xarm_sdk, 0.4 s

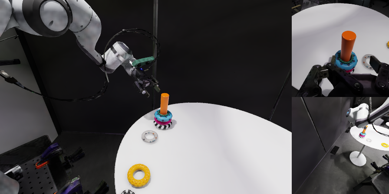R 688 -21 178, 2 -83 -55, -100 -4 1, 82. Camera 186 -487 528, 60 64 -48, 72 -69 -1
arm.set_servo_cartesian([687.9, -21.5, 178.1, 178.4, -56.5, -86.5])
arm.set_gripper_position(792)

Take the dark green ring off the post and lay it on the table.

arm.set_servo_cartesian([697.4, -26.1, 129.1, 180.0, -55.9, -89.3])
arm.set_gripper_position(850)
